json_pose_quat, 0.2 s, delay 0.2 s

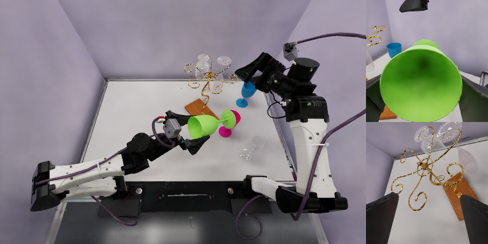R 346 -232 429, 90 35 -24, 16 -81 -57, 84. L 159 -50 368, 46 -85 27, -88 -47 3, 82. Camera -110 10 853, 51 0 -86, 0 -100 0
{"right": {"position": [0.346, -0.232, 0.429], "rotation": [0.294, -0.782, 0.101, -0.541], "gripper": 0.084}, "left": {"position": [0.159, -0.050, 0.368], "rotation": [0.419, 0.524, -0.303, 0.677], "gripper": 0.082}}

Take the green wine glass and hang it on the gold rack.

{"right": {"position": [0.221, -0.222, 0.384], "rotation": [0.423, -0.777, 0.340, -0.320], "gripper": 0.085}, "left": {"position": [0.155, -0.046, 0.385], "rotation": [0.431, 0.504, -0.297, 0.687], "gripper": 0.065}}
